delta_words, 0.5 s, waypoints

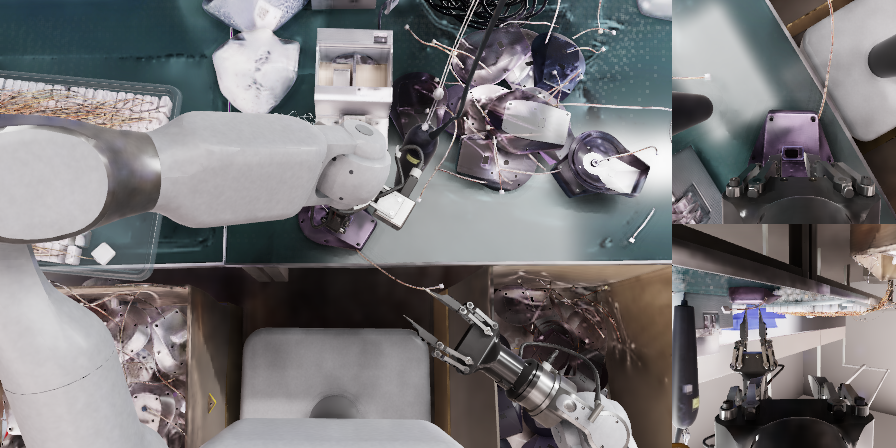R 126 829 57, -81 0 59, -59 0 -81, 49. L 15 908 209, 0 100 0, -51 0 -86, 24. Camera 951, 0 98 22, 100 0 0

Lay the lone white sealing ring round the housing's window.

R tipaway 0 open 1 L down 3 away 2 tipaway 0 close 5
